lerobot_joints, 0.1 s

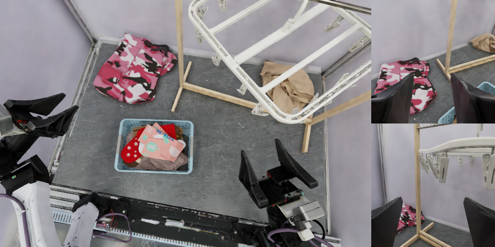R joints 28 38 24 49 0 -1, 248 -168 388, 72 40 57, 47 -88 2, 84. L joints 41 57 44 41 69 -26, 294 343 373, 85 -50 18, -51 -86 1, 48. Camera 149 0 858, 28 5 -96, 17 -99 0
{"right_j1.pos": 27.8, "right_j2.pos": 37.9, "right_j3.pos": 23.7, "right_j4.pos": 48.8, "right_j5.pos": 0.2, "right_j6.pos": -1.4, "right_grip.pos": 97, "left_j1.pos": 41.3, "left_j2.pos": 56.6, "left_j3.pos": 43.9, "left_j4.pos": 40.6, "left_j5.pos": 69.2, "left_j6.pos": -26.3, "left_grip.pos": 56}

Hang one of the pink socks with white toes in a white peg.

{"right_j1.pos": 40.6, "right_j2.pos": 47.8, "right_j3.pos": 33.3, "right_j4.pos": 22.9, "right_j5.pos": 4.2, "right_j6.pos": -7.4, "right_grip.pos": 100, "left_j1.pos": 41.3, "left_j2.pos": 56.6, "left_j3.pos": 43.9, "left_j4.pos": 40.6, "left_j5.pos": 69.2, "left_j6.pos": -26.3, "left_grip.pos": 55}
